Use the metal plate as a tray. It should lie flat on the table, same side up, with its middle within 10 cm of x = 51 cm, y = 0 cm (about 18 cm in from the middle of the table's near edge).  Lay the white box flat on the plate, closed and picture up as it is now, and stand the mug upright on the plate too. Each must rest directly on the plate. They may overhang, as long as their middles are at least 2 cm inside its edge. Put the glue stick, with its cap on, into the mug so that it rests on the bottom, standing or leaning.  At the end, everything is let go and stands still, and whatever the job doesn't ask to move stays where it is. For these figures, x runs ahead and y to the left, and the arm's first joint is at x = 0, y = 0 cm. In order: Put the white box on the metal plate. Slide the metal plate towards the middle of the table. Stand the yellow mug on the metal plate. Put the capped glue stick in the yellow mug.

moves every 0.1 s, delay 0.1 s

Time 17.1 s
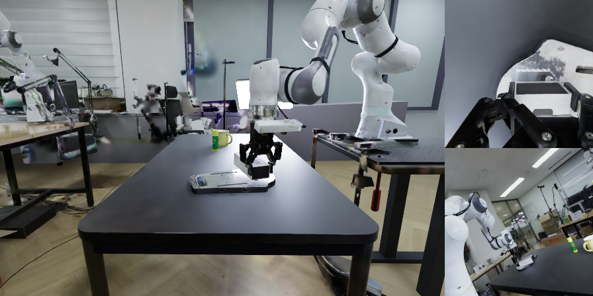C513 R528564434499600500406499467065e610429484

R504500479
R503500482
R502500484
R502500486
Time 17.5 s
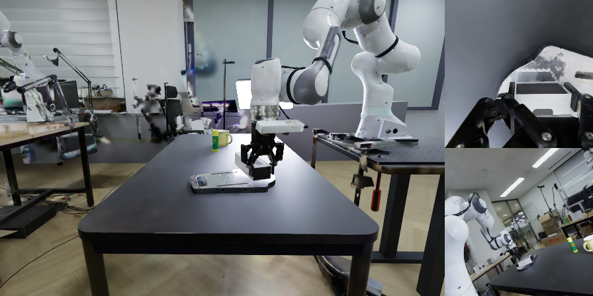C513 R529564432499600500406499467065e610429483

R502500486
R502500487
R501500490
R500500494
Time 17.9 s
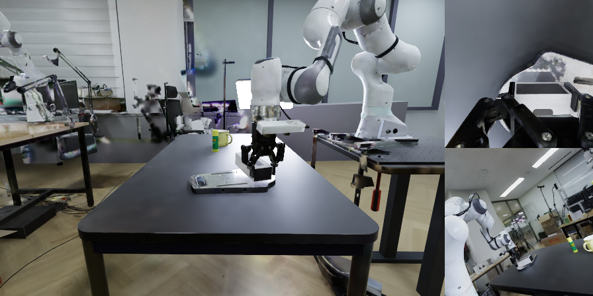C513 R529565429500600500406500466065e610430482

R500500498
hold
hold
R499500499494499498490
R499501500489499496490
